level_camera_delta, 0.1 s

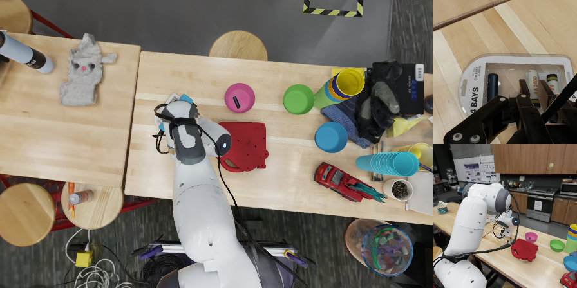R -188 917 185, -56 71 43, 60 0 80, 19. Camera 963, -3 100 6, 100 3 0

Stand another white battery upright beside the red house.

R499510509500501500499
